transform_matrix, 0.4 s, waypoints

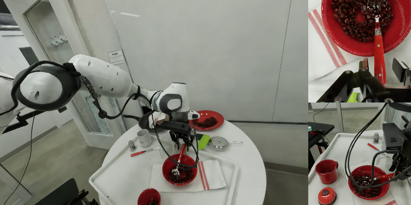R 662 -122 88, -23 -4 -97, -20 98 1, 42. Camera 300 -468 594, 55 73 -39, 71 -66 -24
matrix: -0.952 -0.200 -0.231 0.662 -0.196 0.980 -0.040 -0.122 0.234 0.007 -0.972 0.088; gripper: 0.042

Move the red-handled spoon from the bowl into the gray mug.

matrix: -0.961 -0.180 -0.212 0.667 -0.175 0.984 -0.041 -0.123 0.216 -0.002 -0.976 0.083
